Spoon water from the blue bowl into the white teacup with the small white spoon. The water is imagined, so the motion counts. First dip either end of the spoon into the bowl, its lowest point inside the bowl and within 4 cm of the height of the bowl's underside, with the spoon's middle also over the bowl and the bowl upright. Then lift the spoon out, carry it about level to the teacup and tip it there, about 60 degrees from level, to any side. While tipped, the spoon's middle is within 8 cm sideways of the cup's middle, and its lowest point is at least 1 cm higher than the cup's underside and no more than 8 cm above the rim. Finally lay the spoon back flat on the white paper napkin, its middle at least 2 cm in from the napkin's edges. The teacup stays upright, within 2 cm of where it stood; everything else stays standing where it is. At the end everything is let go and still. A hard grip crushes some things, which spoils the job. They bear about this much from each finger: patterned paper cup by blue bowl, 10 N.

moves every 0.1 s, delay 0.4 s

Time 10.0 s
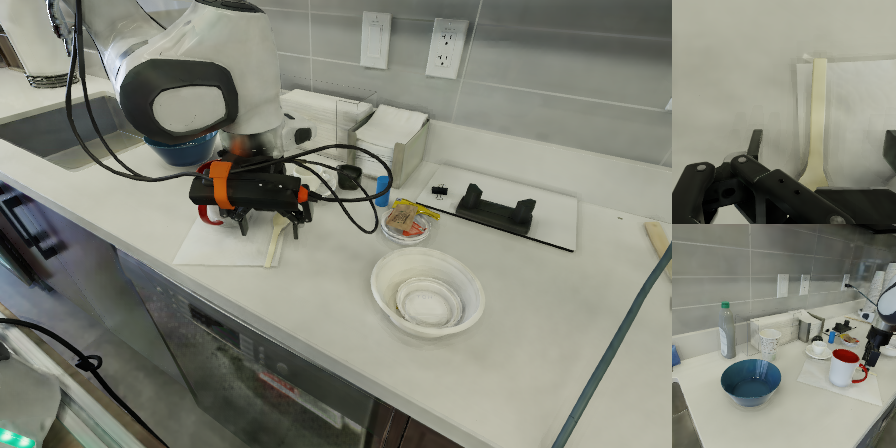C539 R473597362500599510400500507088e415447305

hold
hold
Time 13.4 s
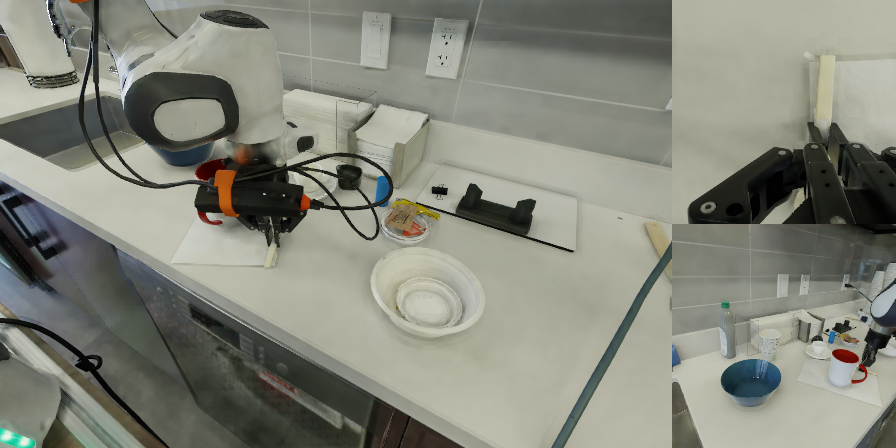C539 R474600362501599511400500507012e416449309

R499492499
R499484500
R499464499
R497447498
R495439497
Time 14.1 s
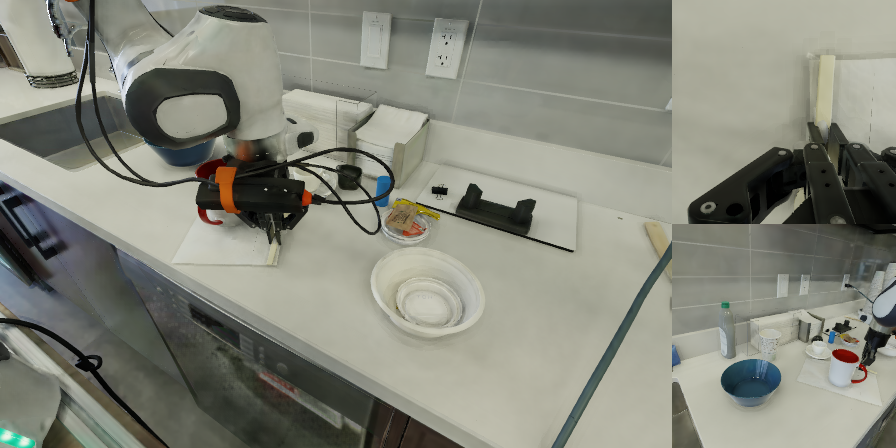C539 R475599363502599510400502506012e416448307

R487446502500502502490
R480452509498502502490
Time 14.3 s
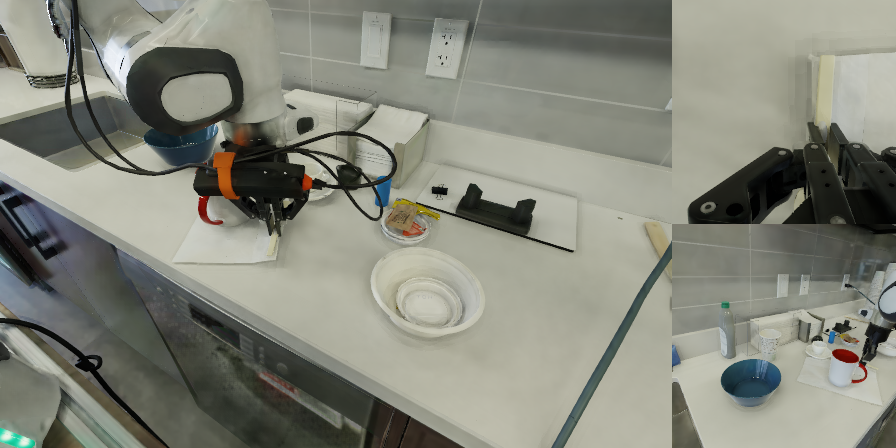C539 R475593363503600510400502505012e414447301

R476457515497503502490
R471465521496503502490
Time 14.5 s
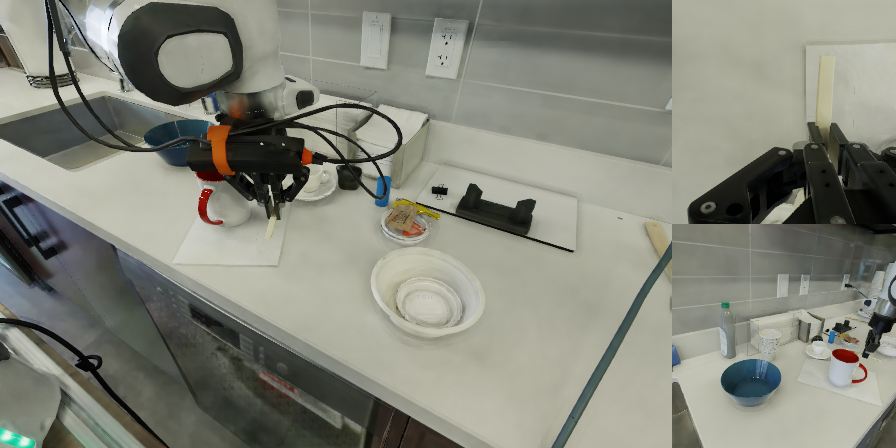C539 R476583363503599511400502506012e410445292

R468472524495503502490
R464481528494504502490
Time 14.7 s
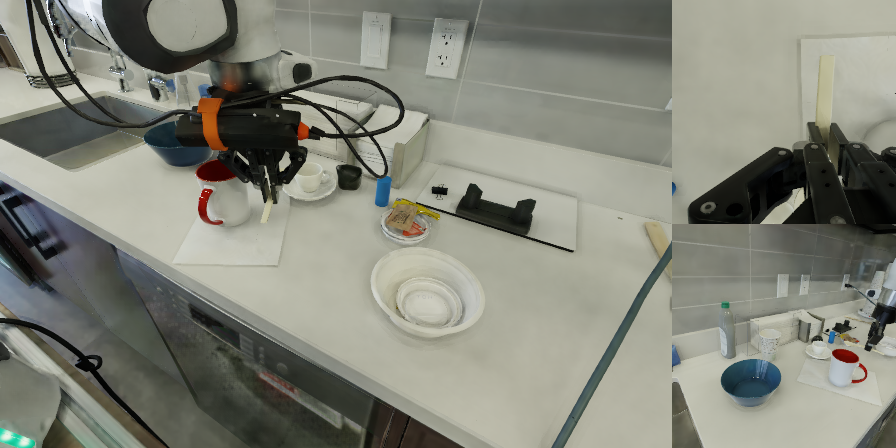C539 R475575364503599512400502507012e407445285

R462488531494504503490
R460495534494504503490
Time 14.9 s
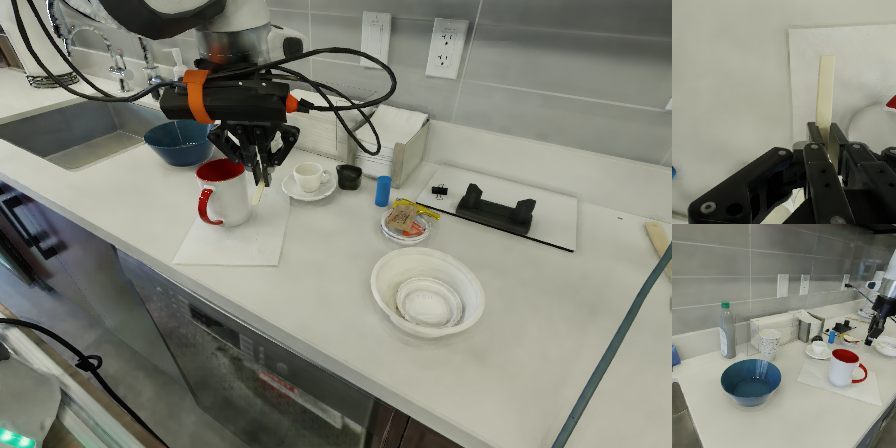C539 R471569366502599511400502507012e404445280

R459500535494504503490
R459504536493504503490
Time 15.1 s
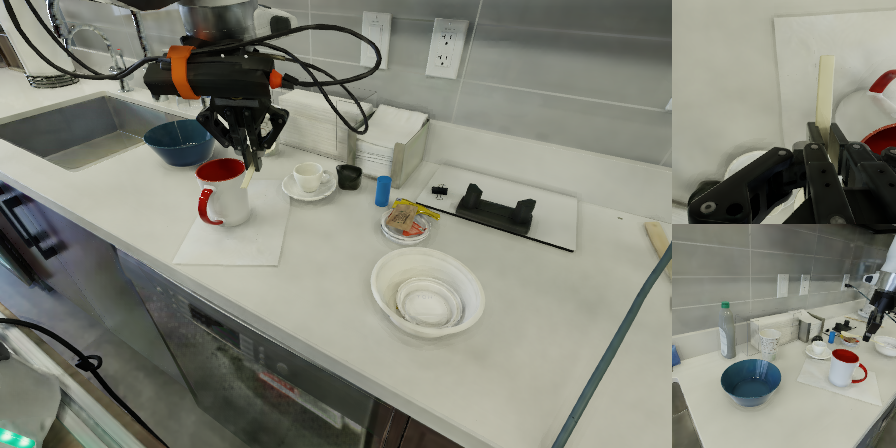C539 R467565369503599510400502509012e402445279

R458506537493504504490
R458507538493504505490
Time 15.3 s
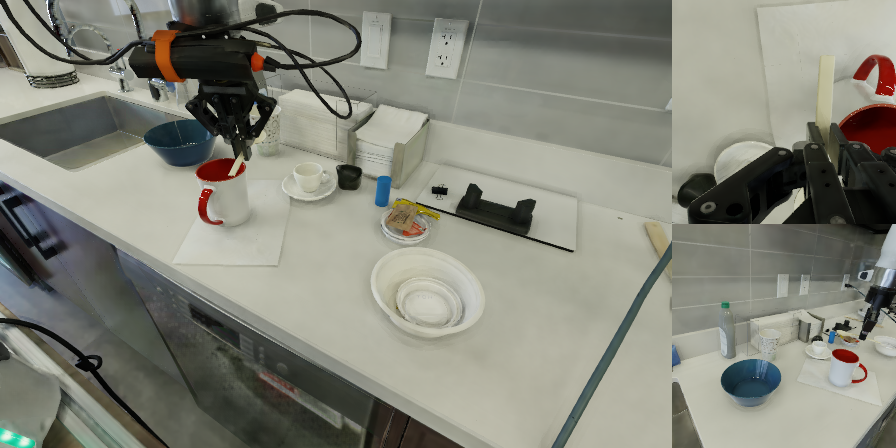C539 R463562374503600508401502510012e401445279

R458508539493504505490
R458508539493505505490
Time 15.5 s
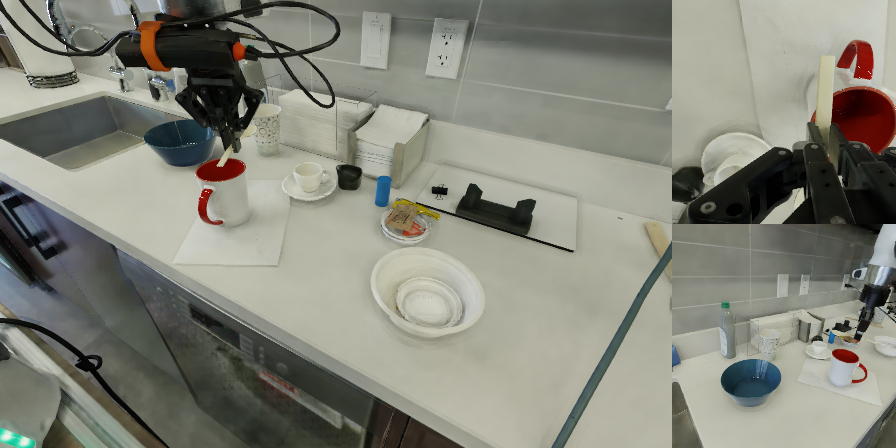C539 R457562378504600507401503512012e401445281

R457508540493505505490
R457508539494505505490
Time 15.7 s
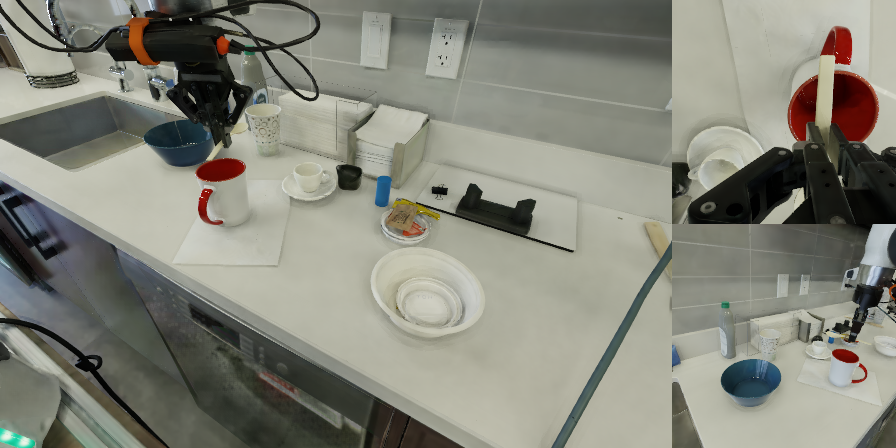C539 R452562383504600504401503513012e402445284

R456508539494505505490
R455508539493505505490
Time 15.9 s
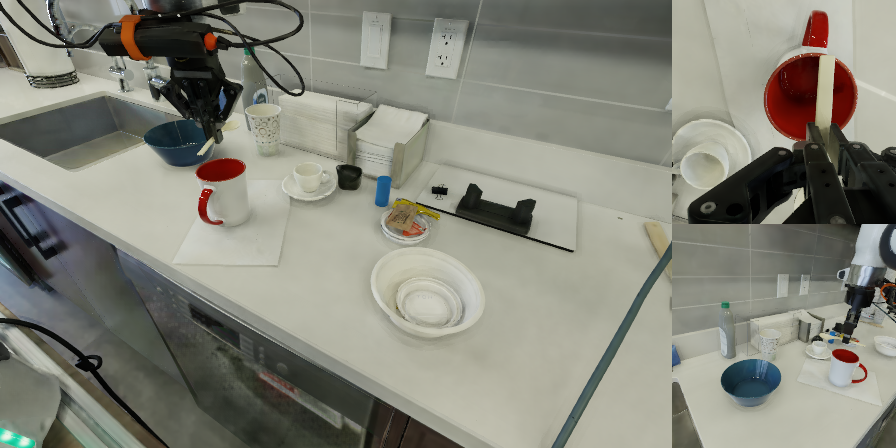C539 R447562387504600502401503514012e402444288

R455508538493504505490
R454509539493504505490
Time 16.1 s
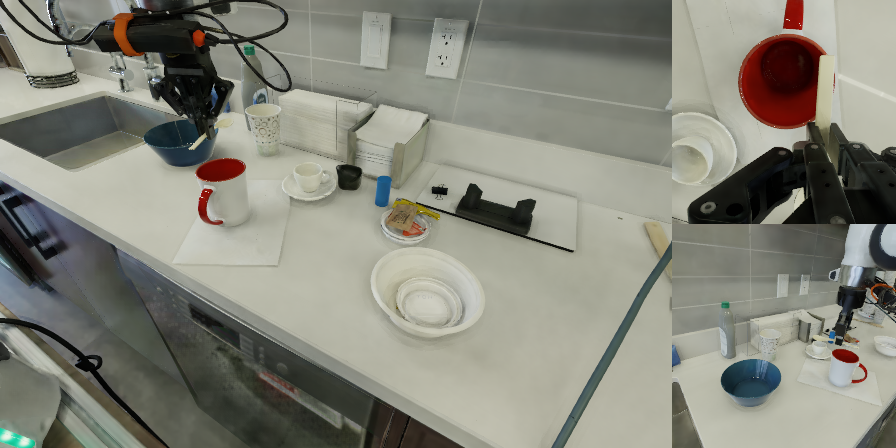C539 R442563393503600500401503516012e403444292

R454509540493505505490
R455509539492505505490
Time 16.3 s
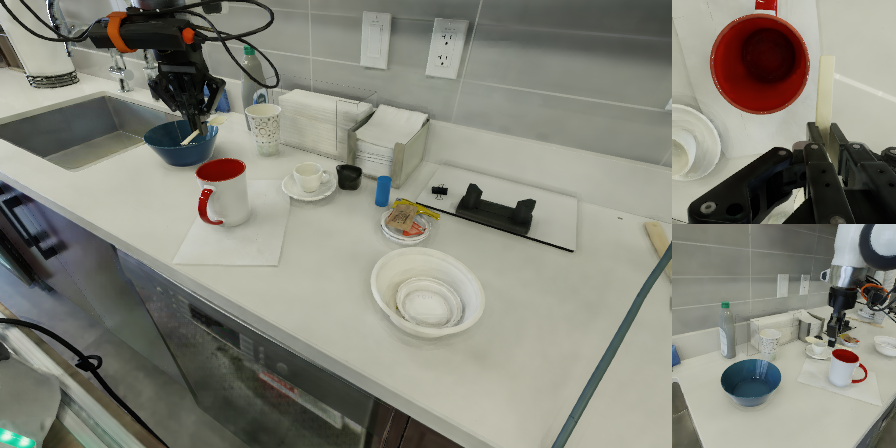C539 R437563398503600499402503517012e403445296

R454510539492505505490
R453510539492505505490
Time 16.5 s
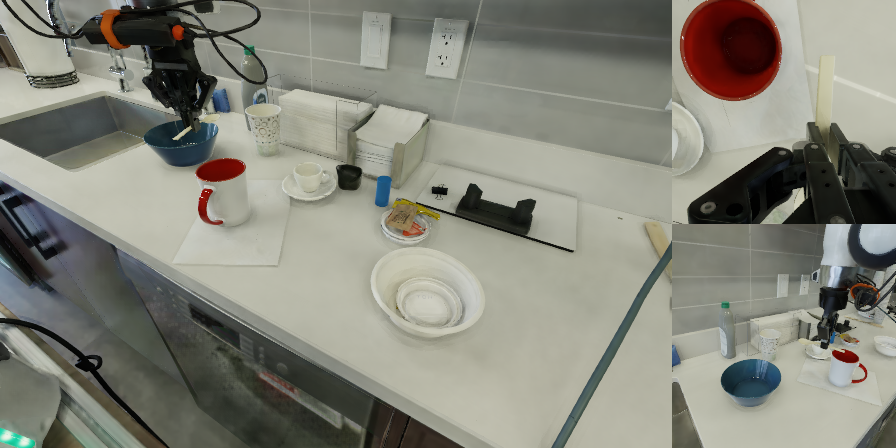C539 R432564402502600497402503519012e403445300

R453510538492505505490
R455510537493505505490
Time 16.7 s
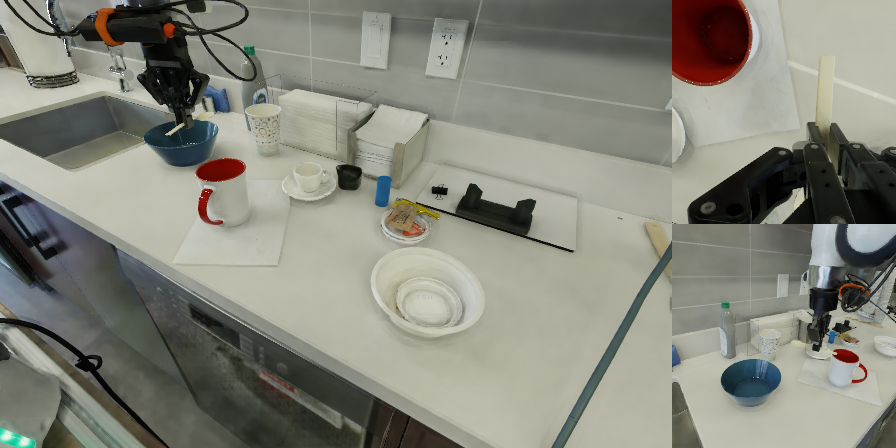C539 R427564407502600496402503520012e403446305

R458509533493504505490
R462509529493504505490
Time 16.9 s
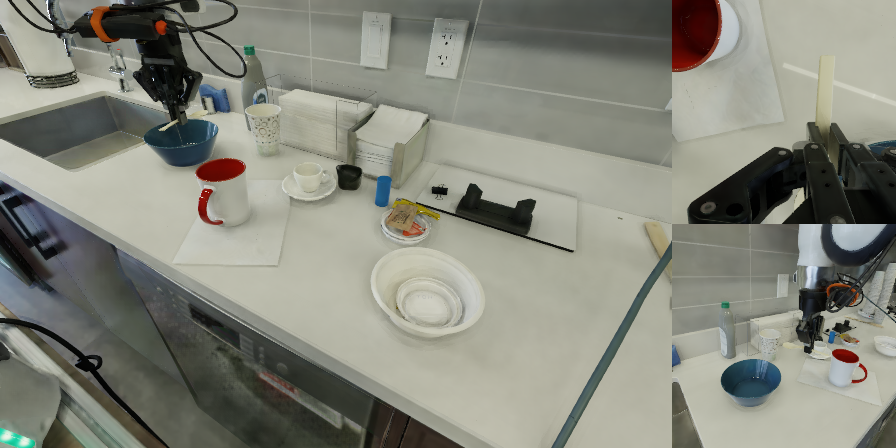C539 R422564413501600493402503522012e404447310

R466508524494503505490
R470508520494503504490
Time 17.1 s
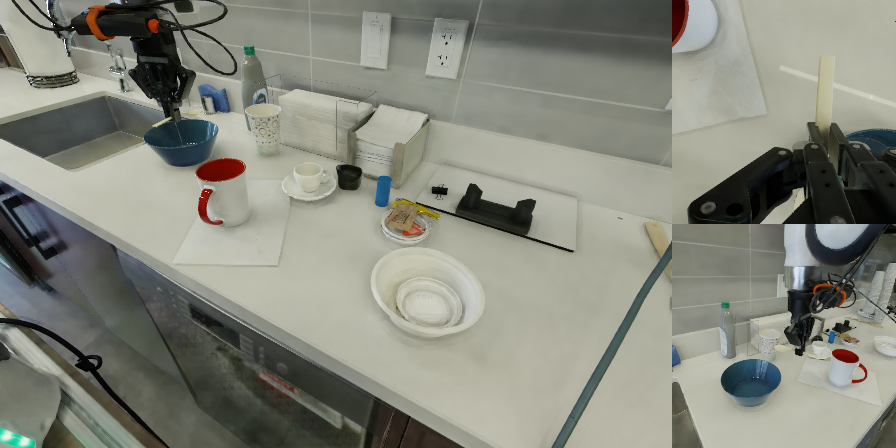C539 R417565418501600492403503523012e404448315

R475507514495503504490
R476507511495503504490
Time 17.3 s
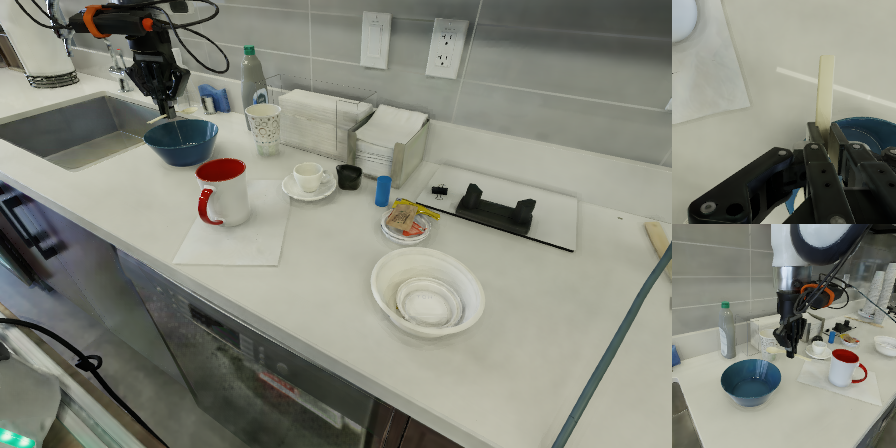C539 R413565422500600490403502524012e404450320

R477506509495502504490
R477506508495502504490
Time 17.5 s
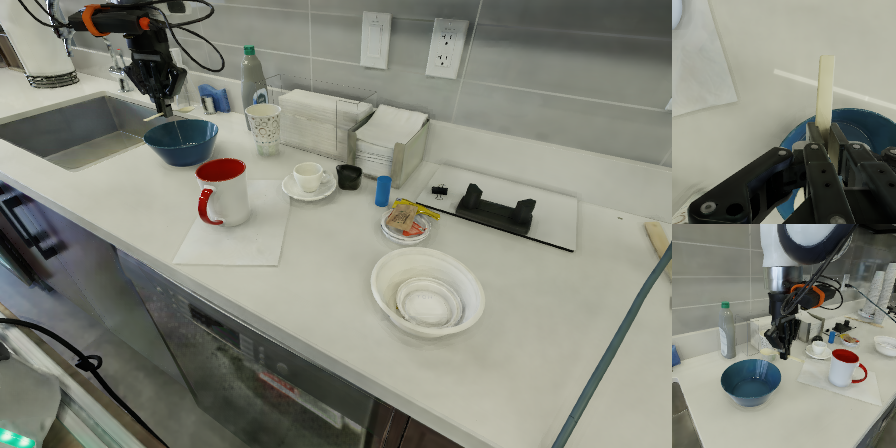C539 R410566426499599489403502525012e403451323

R477506507495502504490
R476506507495502504490
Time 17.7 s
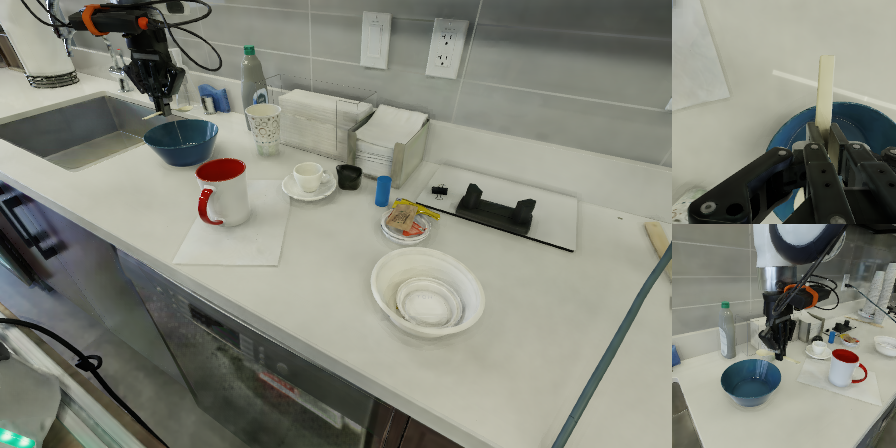C539 R408566428499599488403502526012e403452325

R476507507495502504490
R478506505495502503490
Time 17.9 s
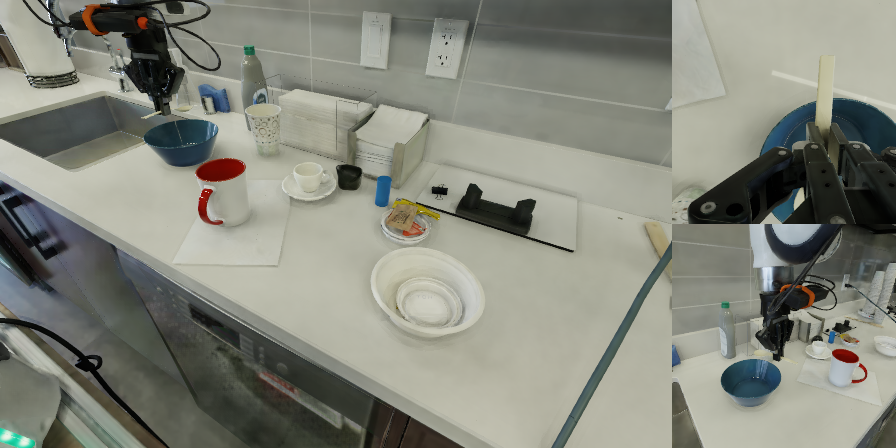C539 R407566429499599488404502526012e403453326

R480506503496502503490
R482506502496502503490
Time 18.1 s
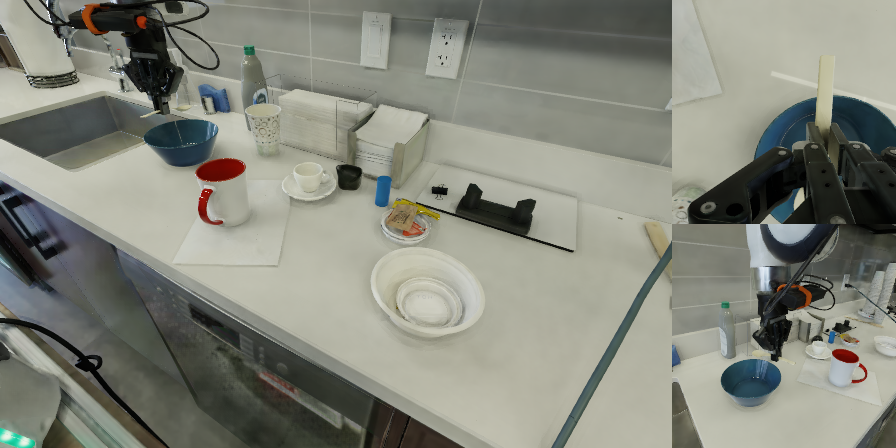C539 R406566430498599487404502527012e403454328

R484506500496501503490
R484506500496501503490
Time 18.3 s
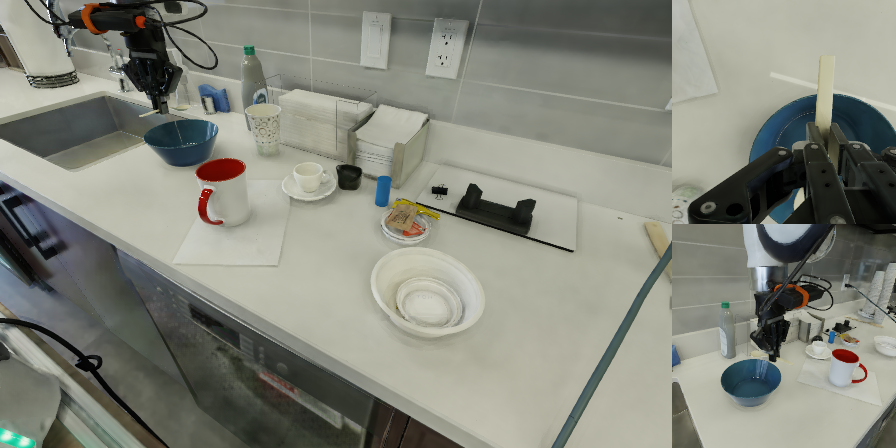C539 R405566431498599487404502527012e403454329

R484506499496501503490
R486505500497501503490
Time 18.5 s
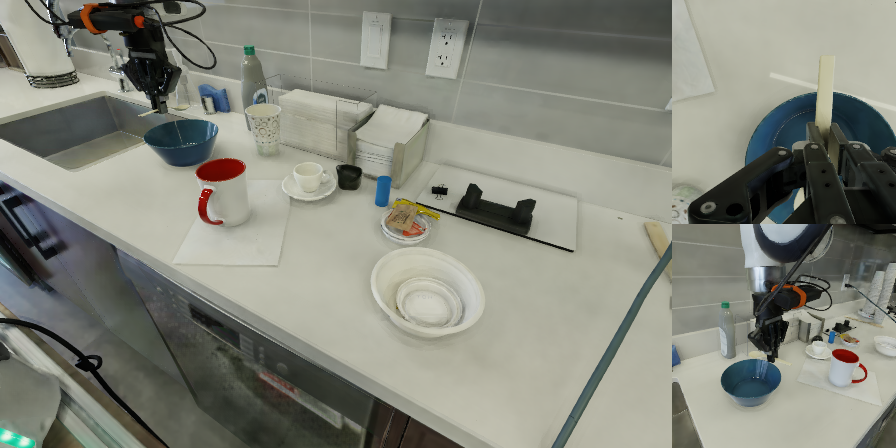C539 R404567431498599487404502527012e403455329

R491504501498501502490
R497502501
